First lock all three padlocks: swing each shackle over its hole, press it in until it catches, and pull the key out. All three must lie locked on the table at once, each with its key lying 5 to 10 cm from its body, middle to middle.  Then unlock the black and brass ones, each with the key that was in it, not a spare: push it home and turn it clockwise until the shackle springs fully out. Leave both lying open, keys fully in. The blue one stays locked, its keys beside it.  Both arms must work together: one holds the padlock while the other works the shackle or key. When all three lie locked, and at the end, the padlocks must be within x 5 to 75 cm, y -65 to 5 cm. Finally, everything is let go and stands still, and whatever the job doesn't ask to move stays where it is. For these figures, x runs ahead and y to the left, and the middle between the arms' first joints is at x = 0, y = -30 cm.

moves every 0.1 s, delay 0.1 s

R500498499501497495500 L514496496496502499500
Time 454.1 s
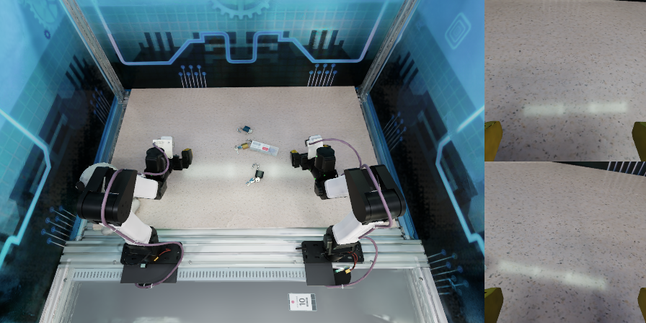C559 R559720396489544589598490517093 L430721394509545589599491494093

R501495498502494491500 L528493491492503498500
R501493497502491487500 L539488489490504496500
R500491497503489485460 L541482492490503496460
R500488496504488484460 L538485491488501496460
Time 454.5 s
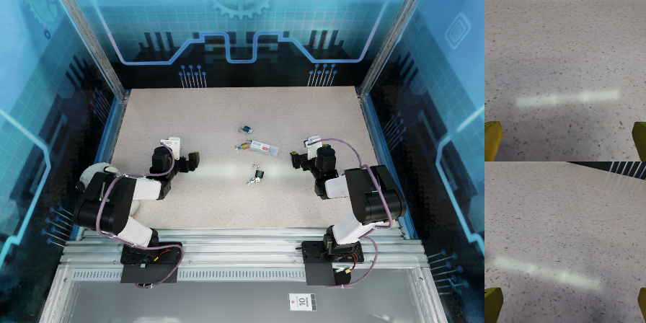C559 R560720396488544589596482522074 L441719391517551584599489487074

R499488496505487484460 L535491488485500498474
R499488496505487483477 L534496486485499499494
R499488496505487483487 L535497486485499500500
R498488496505487483500 L534497486486499500500
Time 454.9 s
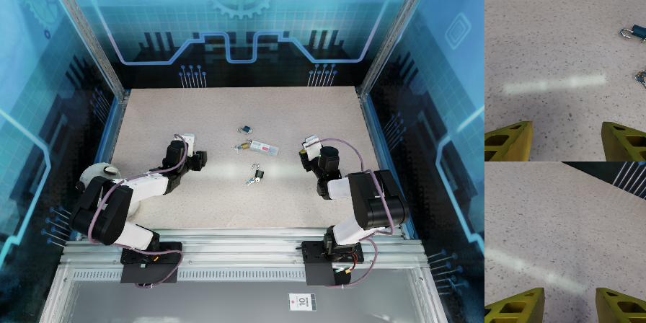C559 R560718395486543589589466530032 L455717387522562575598485483049

R498488495505487484500 L535497486486499501500
R498489495505487483500 L535501486486498503500
R498489495505487484500 L534505485485498504500
R498489495505487483500 L534506485486498505500
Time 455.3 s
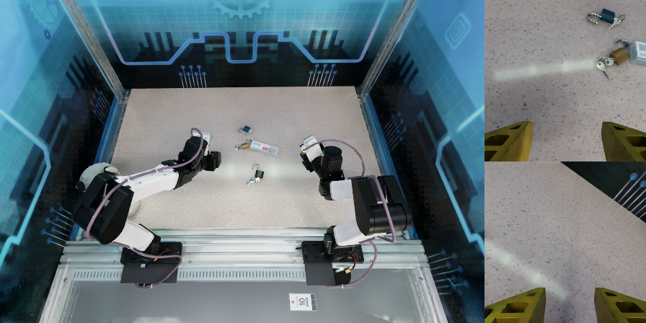C559 R560715395483541590580452537032 L470716384525570567597484480049

R498489495505487483500 L533504485487498506500
R498490494505487483500 L533503486488498507500
R498490495505487483500 L533503486489498508500
R498490495506487483500 L533503486489498509500
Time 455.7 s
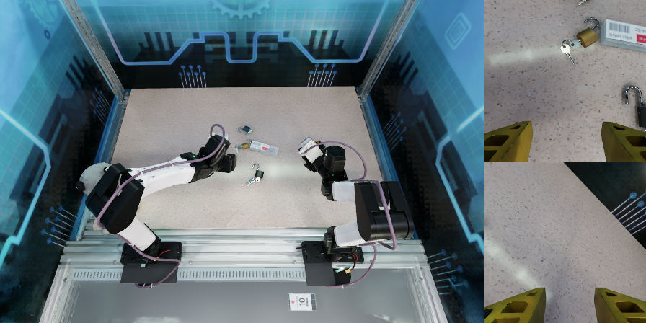C559 R561713394481540589567439542032 L484716380524578557597486479049

R497490495506487484500 L531504485490498509500
R497489495506487484500 L531508484490499510500
R497488494506487484500 L529512484491499511500
R497489494506488485500 L526515486492498511500
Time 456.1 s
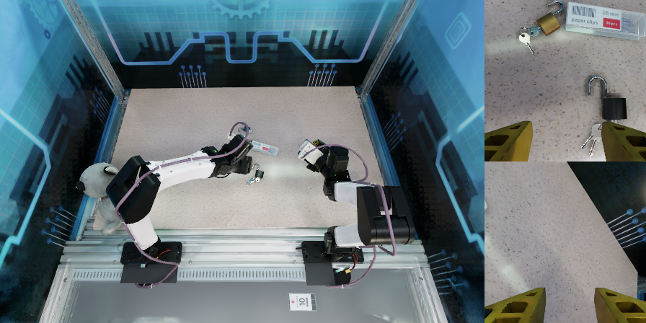C559 R561711393478539589552428545032 L497717376521584550597490476049

R497491495505490488500 L515512489495498509500
R497493496504491490500 L509511491496497509500
R497493496504492491500 L508508493497497508500
R498492496504492492500 L511507495498498507500
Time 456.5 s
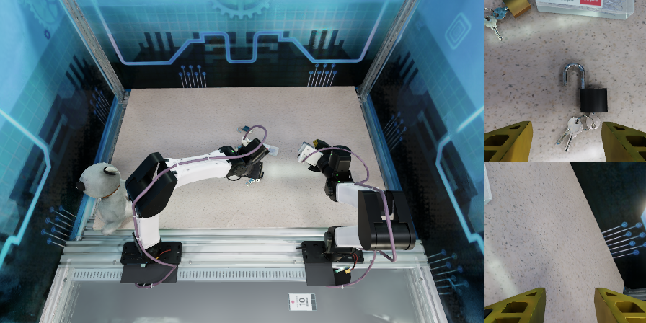C559 R561710393476539589541421546032 L504720373516588545597494476049

R498491497504493493500 L510508494498498507500
R498492497504494494500 L506507495498498507500
R497493497504494495500 L505506496499498506500
R497492497503495496500 L503505496499498506500
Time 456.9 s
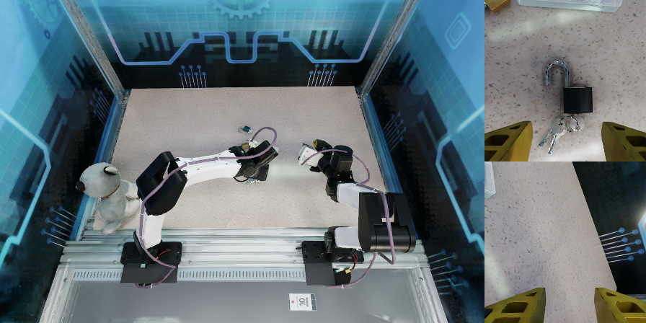C559 R561709392474538589534418546032 L509722372514589543597497475049

R497492497503495496500 L503505496499498506500
R498492497503495497500 L504505497499498506500
R498493498503495497500 L503505497500498506500
R498493498503496498500 L500504497500498505500
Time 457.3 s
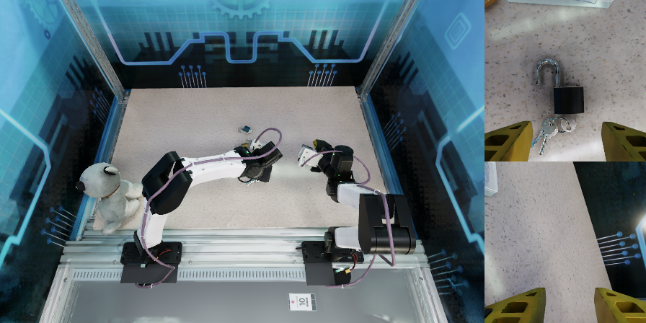C559 R561708392474538589530416545032 L511723371513590542597498474049

R497493498503496499500 L497503498500498505500
R497493498502497499500 L496502499500498504500
R497493498502497499500 L496501499500498504500
R498495499 L497502500500498504500
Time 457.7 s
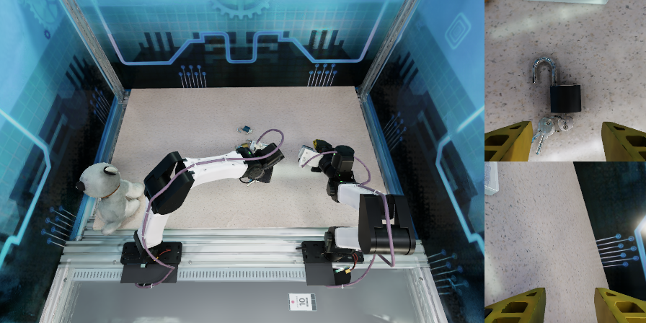C559 R561707392473537589529415545032 L511724371513590542597499474049

R499498499 L497502500500498504500
R499500500 L497502499500498503500
L497501499
L498501499
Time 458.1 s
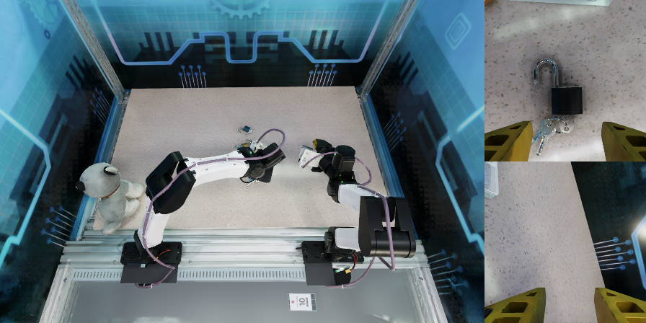C559 R560707392471537588528415544032 L511724371510590542597501475049

hold
hold
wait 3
L503507504
L504515508
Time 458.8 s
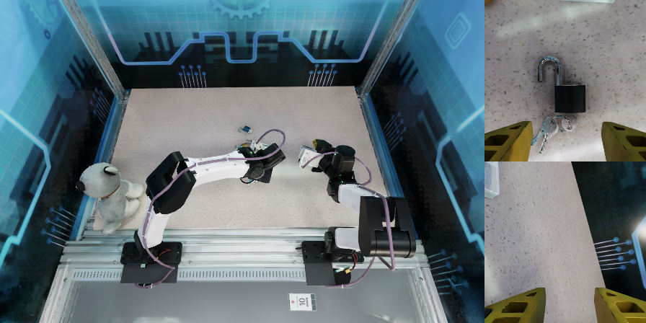C559 R560707391471537588528415545032 L511724371509590542597502476049

L503515508
L504514510501499499500
L507509513502499497500
L508508515503499496500
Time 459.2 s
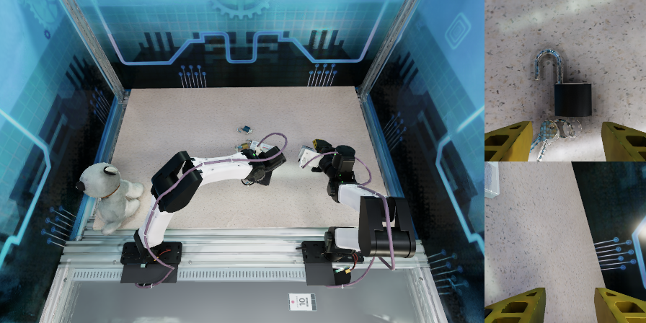C559 R560707391471537588528415545032 L511730371505591540597505476049

L508507514503499496500
L506506513503500496500
L505505512503500496500
L504505511503500496500
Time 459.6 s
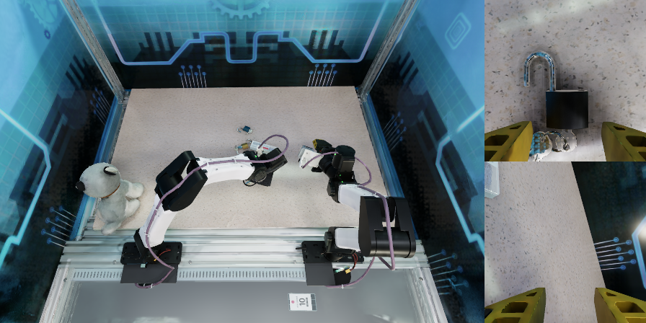C559 R560707391471537588528415545032 L512733372506591541597504476049

L502508510502499497500
L500510509
L498509508
L498506507
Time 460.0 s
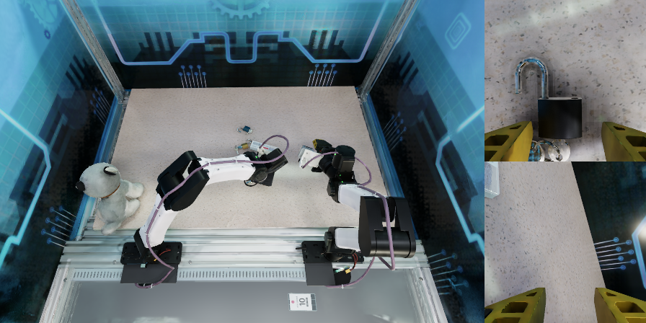C559 R560707391471537588528415545032 L513735373507591541597503476049

L497504507
L497504507
L497504507
L496504507
